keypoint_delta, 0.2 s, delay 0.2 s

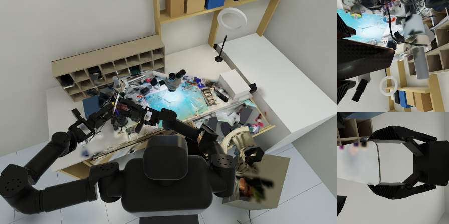R -308 893 580, -94 -23 27, 25 -97 4, 94. L -328 886 548, 63 19 75, 25 -97 4, 67. Camera 1145, -1 86 51, 100 1 0

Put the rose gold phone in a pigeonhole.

R536509489499500501500501502 L453468533468588515436526505
